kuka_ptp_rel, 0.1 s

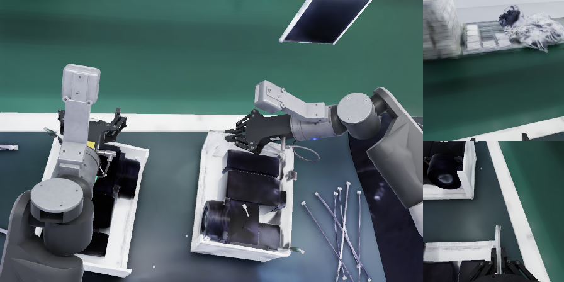R joints 34 40 -44 -87 16 29 56, 455 -60 112, 15 69 -70, 97 -22 -2, 5. L joints 8 17 3 -126 -25 59 8, 467 209 188, 81 -14 -56, -15 -99 3, 70. Camera 130 199 877, 37 -25 -90, -10 -97 23

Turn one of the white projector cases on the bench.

R: PTP_REL {A1 -2.28, A2 1.47, A3 1.26, A4 -3.26, A5 1.68, A6 4.10, A7 -3.96}
R: GRIP(0.0)
